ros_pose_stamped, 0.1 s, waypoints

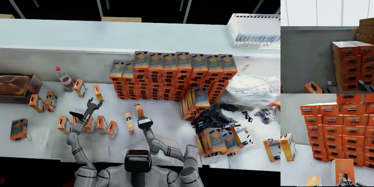R 441 -9 182, 82 26 -52, 27 -96 -5, 2. L 518 324 289, 93 -25 -26, -26 -96 0, 66. Camera -21 -10 1352, 49 1 -87, 2 -100 0
right_pose: {position: {x: 0.4411, y: -0.0087, z: 0.1825}, orientation: {x: -0.865, y: -0.104, z: -0.482, w: 0.090}}
right_gripper: {position: 0.0016}
left_pose: {position: {x: 0.5176, y: 0.3243, z: 0.2886}, orientation: {x: 0.786, y: -0.107, z: 0.603, w: 0.080}}
left_gripper: {position: 0.0656}

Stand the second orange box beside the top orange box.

right_pose: {position: {x: 0.4416, y: 0.0316, z: 0.1655}, orientation: {x: -0.865, y: -0.115, z: -0.481, w: 0.086}}
right_gripper: {position: 0.0000}
